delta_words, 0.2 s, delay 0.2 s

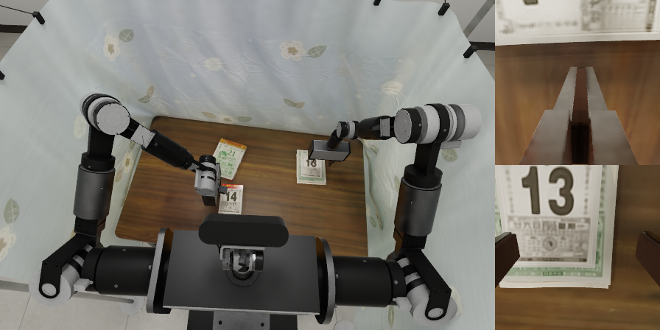R 320 1107 577, 1 100 10, 100 0 -7, 70. L -123 1133 430, -1 100 -4, -9 -4 -100, 0. Camera 1182, 1 89 45, 100 -1 0

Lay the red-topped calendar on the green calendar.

R right 0 open 1 L up 3 away 13 tipaway 2 ccw 1 tipright 1
